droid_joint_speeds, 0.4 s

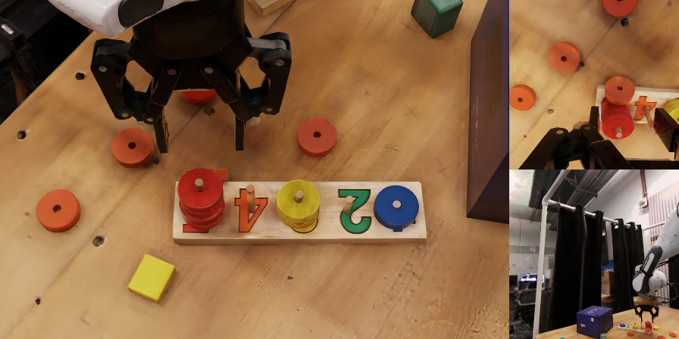R joints 26 8 -35 -134 -7 150 43, 546 -106 78, 14 -15 -98, 73 69 0, 52. Camera 768 -289 581, -30 34 -89, 75 67 0

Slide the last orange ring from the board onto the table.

[-0.03, 0.11, 0.03, -0.02, 0.09, 0.11, -0.05, 0.38]
